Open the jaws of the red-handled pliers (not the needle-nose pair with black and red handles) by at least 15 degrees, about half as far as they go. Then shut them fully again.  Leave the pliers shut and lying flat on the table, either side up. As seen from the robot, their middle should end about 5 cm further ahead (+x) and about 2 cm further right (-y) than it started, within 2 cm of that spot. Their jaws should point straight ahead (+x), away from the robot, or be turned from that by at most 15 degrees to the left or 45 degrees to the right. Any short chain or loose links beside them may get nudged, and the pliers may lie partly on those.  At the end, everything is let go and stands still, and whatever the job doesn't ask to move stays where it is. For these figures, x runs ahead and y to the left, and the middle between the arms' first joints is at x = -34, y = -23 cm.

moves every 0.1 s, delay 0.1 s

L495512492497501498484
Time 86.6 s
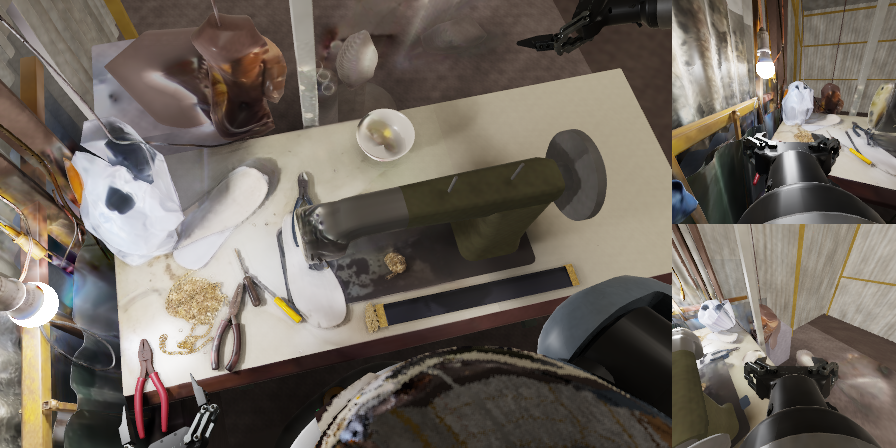C569 R582663403429559538545497589103e641650290 L438704265457529586589501545103e516647131

L490524483495502497484
L491521485495501498489e469493483
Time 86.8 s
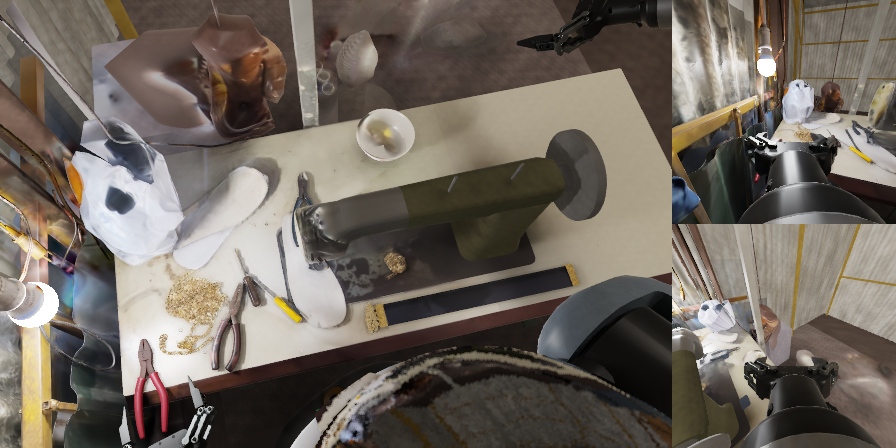C569 R582663403429559538545497589103e641650290 L437706263458532585590500544095e514646130

L492521486495501498500e465492482
L494521486495502497500
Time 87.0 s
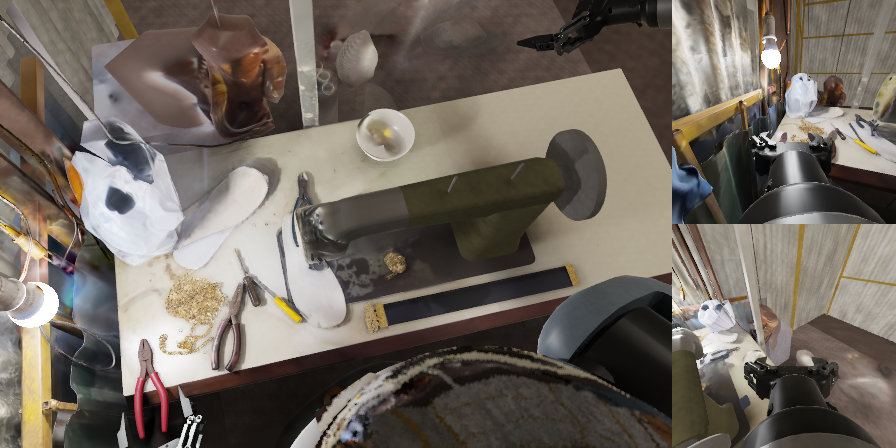C569 R582663403429559538545497589103e641650290 L435710260459535584590500543088e509645127

L492522484495501498500
L496513491497501499500
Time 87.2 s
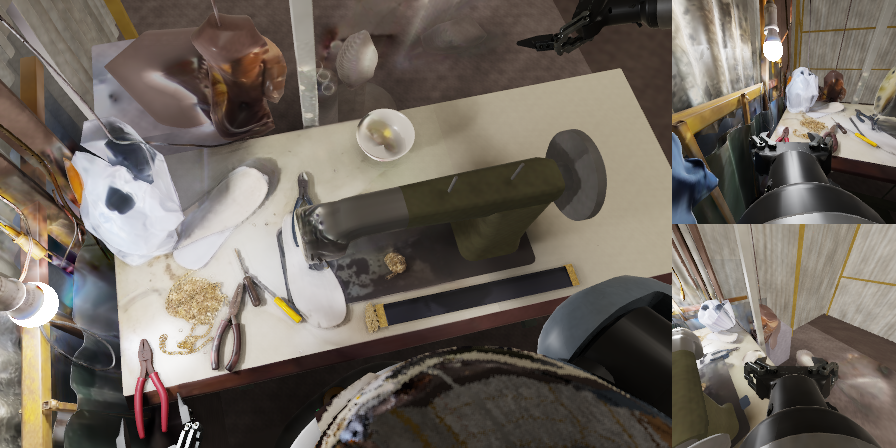C569 R582663403429559538545497589103e641650290 L433714257461538584591500542088e504644125

L497511492498501499500e488497495
L496511492498501498500e488497495
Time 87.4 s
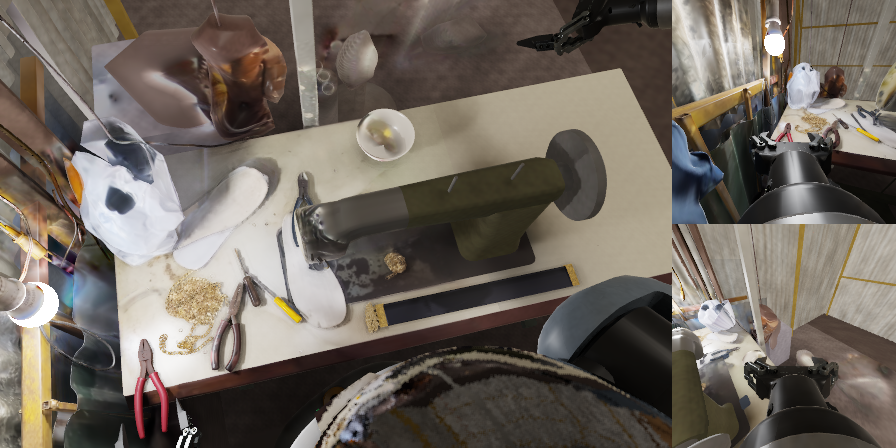C569 R582663403429559538545497589103e641650290 L432716256462540583591500542088e503644125

L495512491497500499500
L497510493498500499500
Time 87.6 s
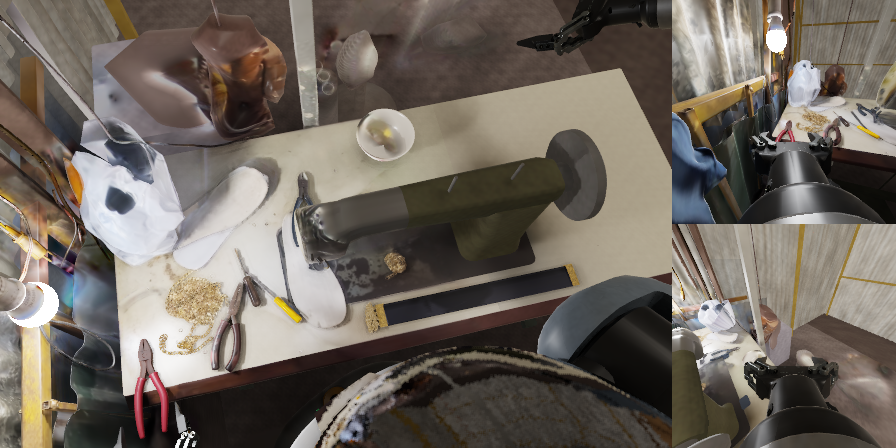C569 R582663403429559538545497589103e641650290 L431718254463541583591500541088e500644124

L497508495498501499500
L497507495
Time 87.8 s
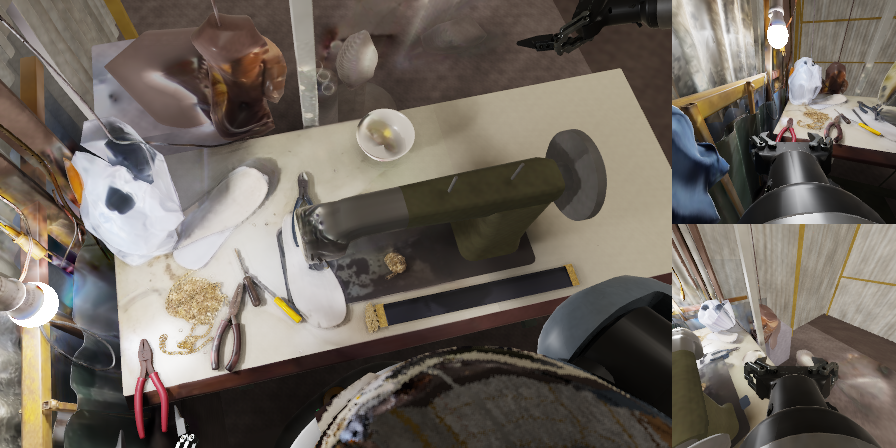C569 R582663403429559538545497589103e641650290 L431720253463543582591500541088e500643124

L497506495499500499500
L498508495498500499500
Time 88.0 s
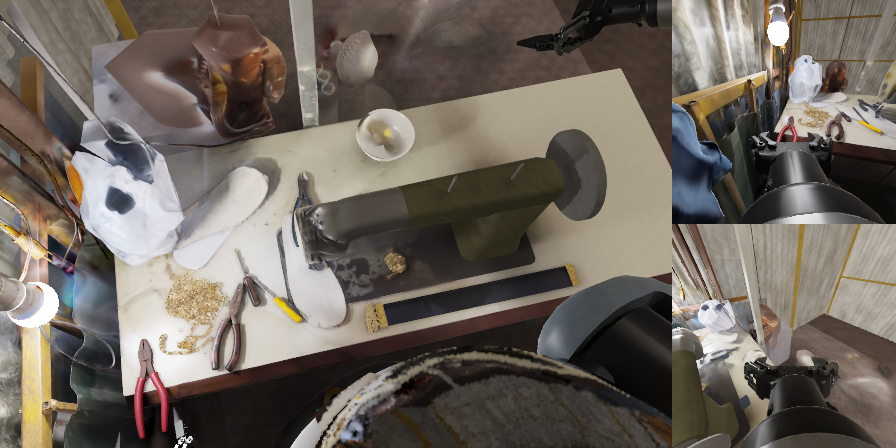C569 R582663403429559538545497589103e641650290 L430721252464544582591500541088e499643123

L498506496
L499503498
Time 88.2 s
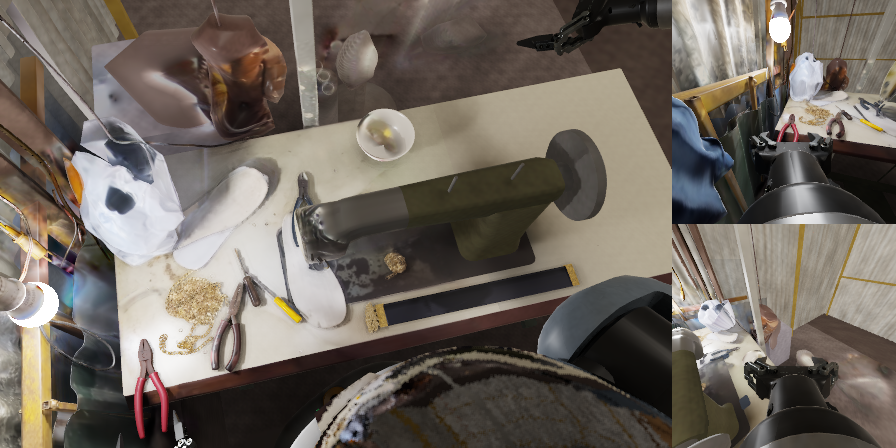C569 R582663403429559538545497589103e641650290 L430722252464545582591500541088e499643123

L499502499
hold
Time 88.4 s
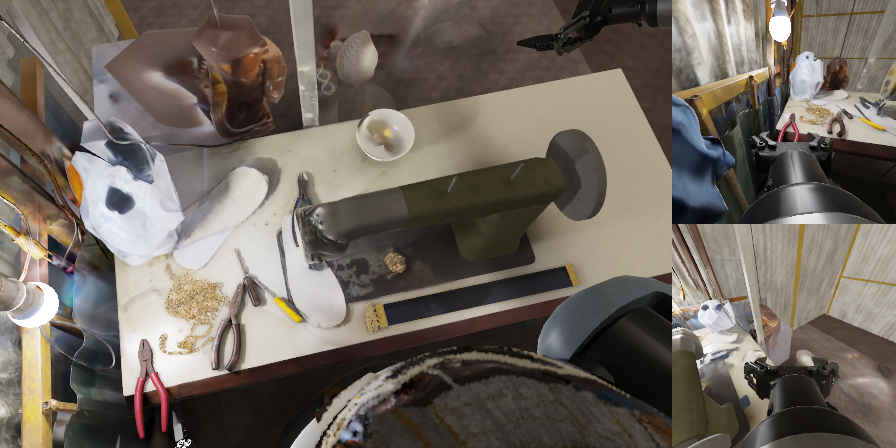C569 R582663403429559538545497589103e641650290 L429723251464545582591500540088e498644123

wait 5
L497508507500501500500
L495514513
L495516514
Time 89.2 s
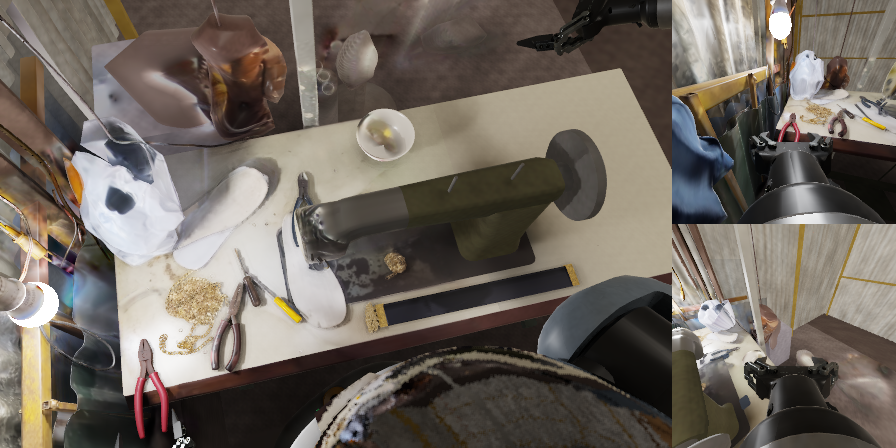C569 R582663403429559538545497589103e641650290 L428724253464545582592500540088e497646124

L497510507
L498509503500501500500
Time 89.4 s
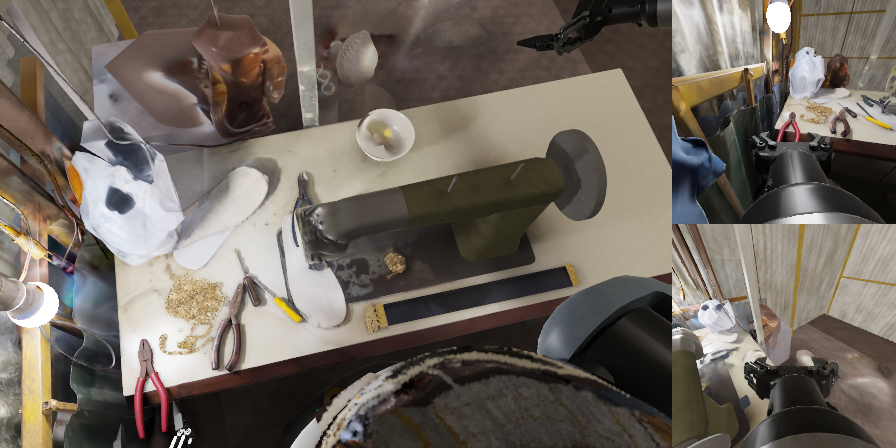C569 R582663403429559538545497589103e641650290 L428727256465545582592500539088e495650126

L499511503
L499512503
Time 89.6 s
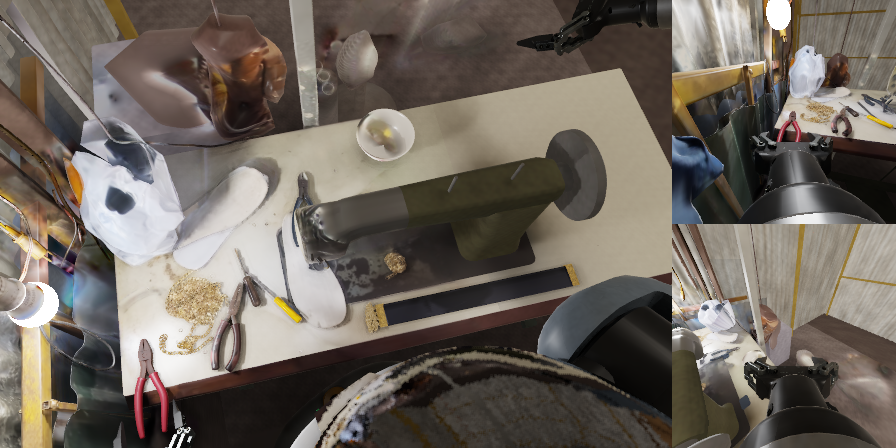C569 R582663403429559538545497589103e641650290 L427729256465545582592500539088e494652126

L499510502
L500506501
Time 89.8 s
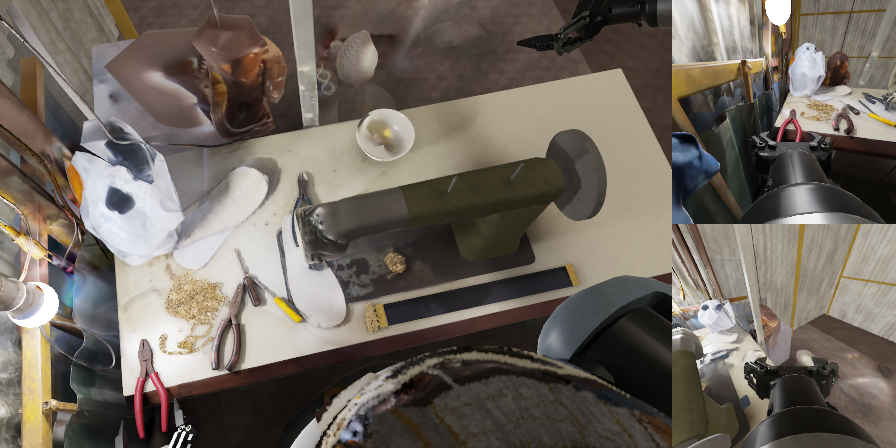C569 R582663403429559538545497589103e641650290 L427731257465545582592500539088e494653127

L501503501500500500460
L501501501500500500460
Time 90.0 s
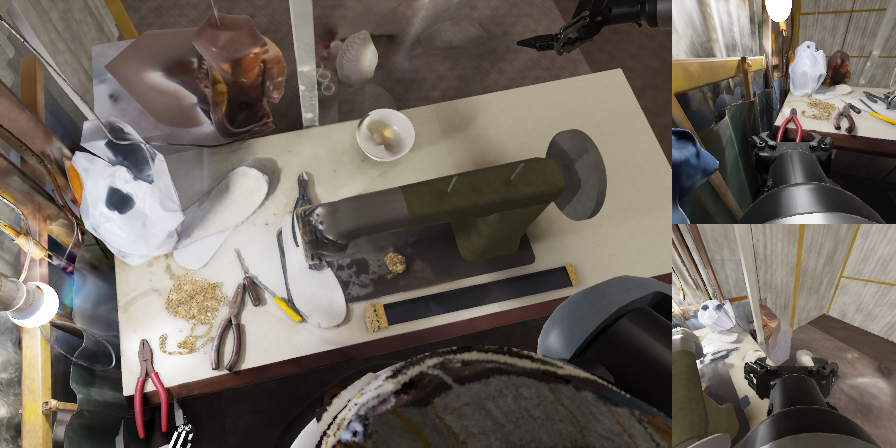C569 R582663403429559538545497589103e641650290 L427732257465545582592500539083e494654127

L501501500500500500465
L500500500500500500482
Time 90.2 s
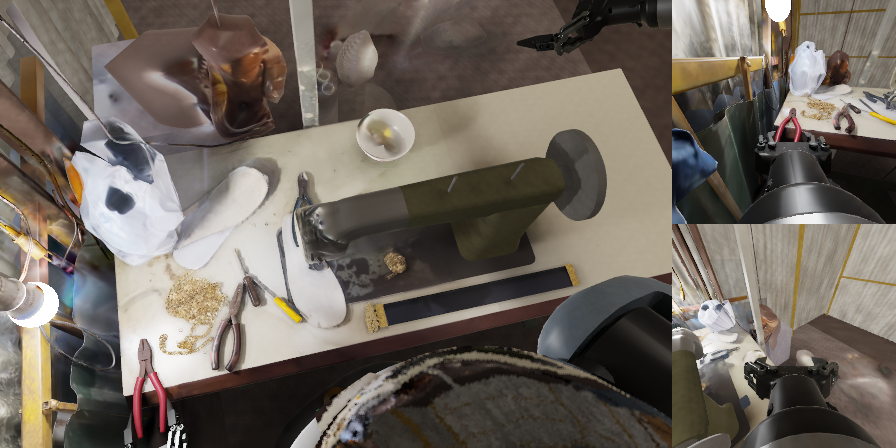C569 R582663403429559538545497589103e641650290 L427732257466545583592500539061e494654127

L500500500500500500482
L501500500500500499482
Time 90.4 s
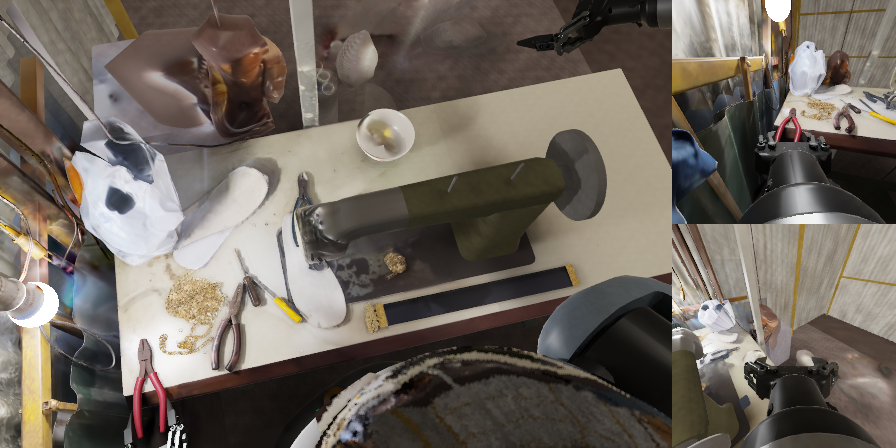C569 R582663403429559538545497589103e641650290 L427732257466545583592500539061e494654127

L500495502
L499490503
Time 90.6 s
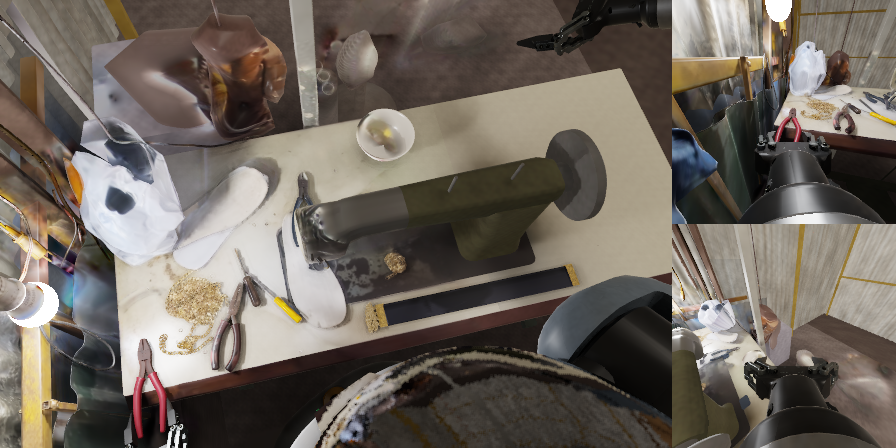C569 R582663403429559538545497589103e641650290 L427732257466545582592499539061e494654127

L499491503
L499493503
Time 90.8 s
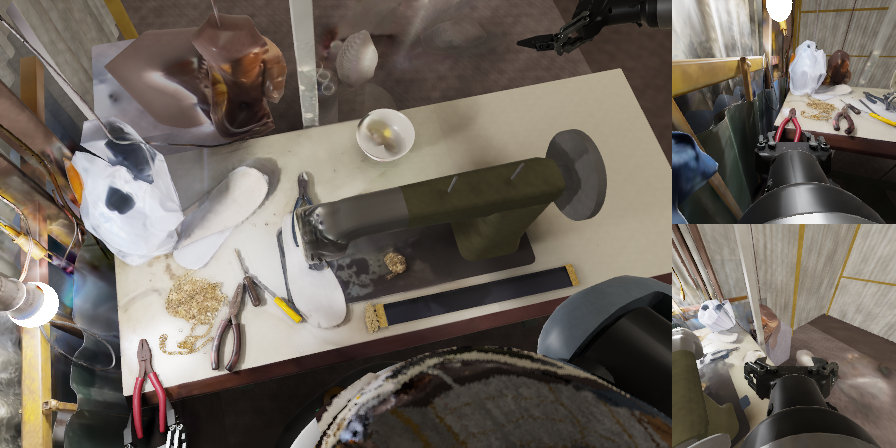C569 R582663403429559538545497589103e641650290 L427731257466546582592499539061e493654127

L499496502
L499496502
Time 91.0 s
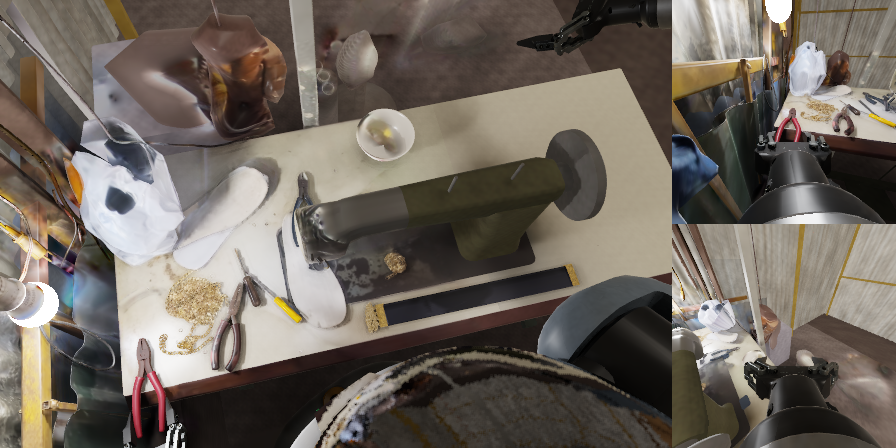C569 R582663403429559538545497589103e641650290 L427731258466546582592499539061e493653127

L499496502
L499497501
hold
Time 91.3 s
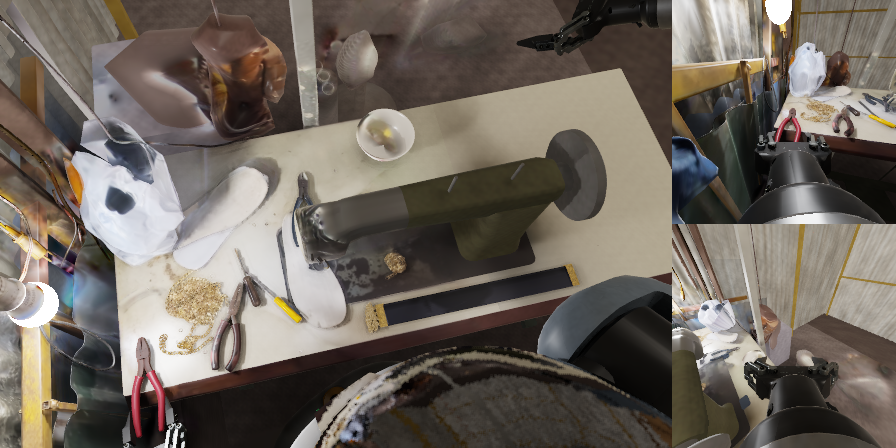C569 R582663403429559538545497589103e641650290 L427730258466546582592499539061e493653127

hold
hold
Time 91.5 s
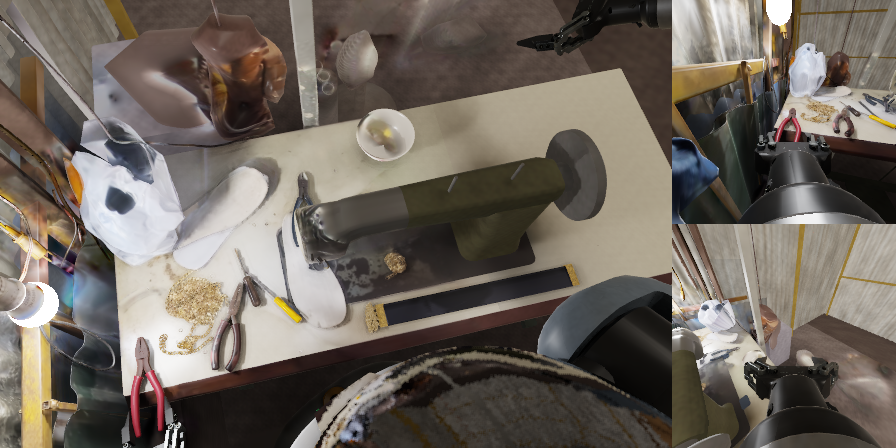C569 R582663403429559538545497589103e641650290 L427730258466545582592499539061e493654127

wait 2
L498500511500498501490
L496499520500496500490
L497497520501496500490
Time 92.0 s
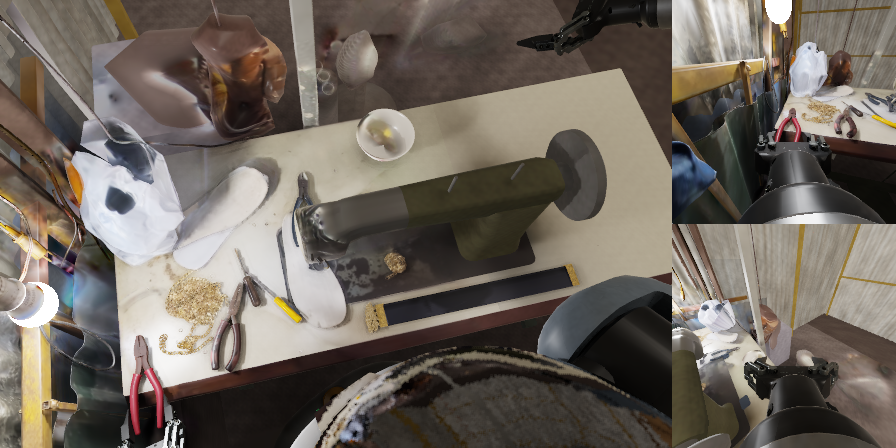C569 R582663403429559538545497589103e641650290 L426730260464546581591500540061e493656128

L497499516500497500490
L498503513500497500490
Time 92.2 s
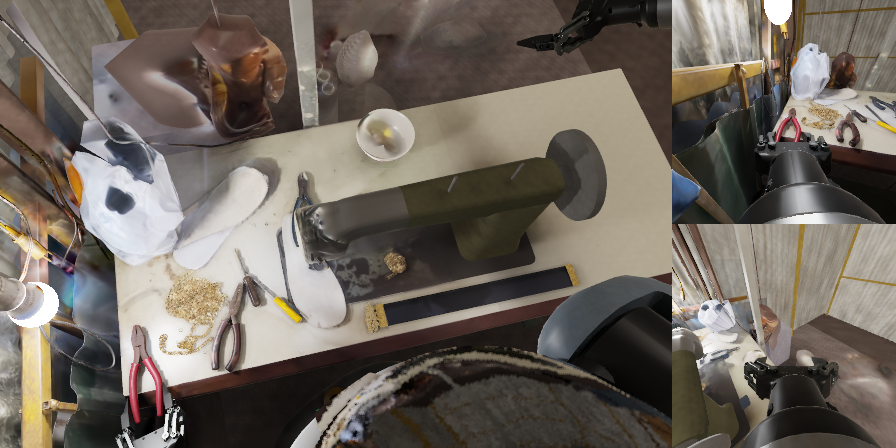C569 R582663403429559538545497589103e641650290 L425730264462545581590500543061e494659131

L498501512
L499503509500498500490
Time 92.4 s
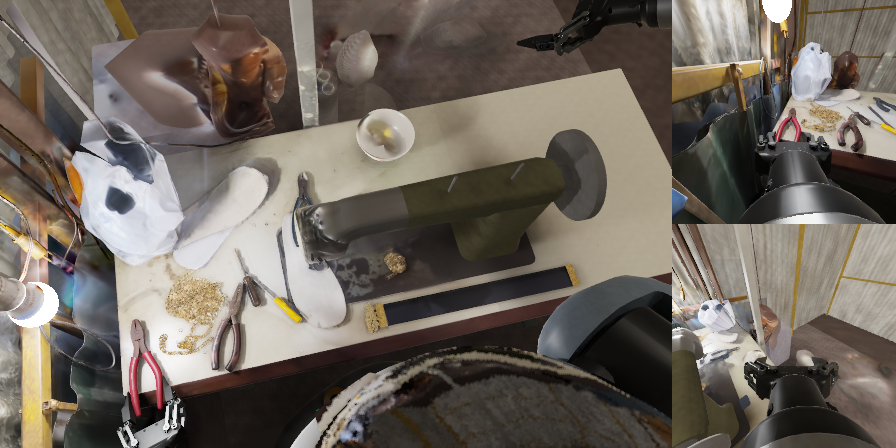C569 R582663403429559538545497589103e641650290 L425729267461545580590500544061e494662132

L498505507
L499504507500498499490
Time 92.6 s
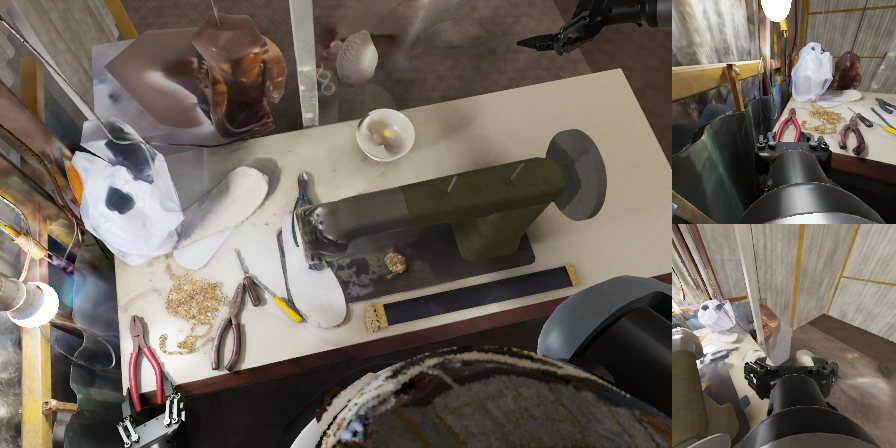C569 R582663403429559538545497589103e641650290 L425730269460545580589500545061e495663134

L498503503
L500506502
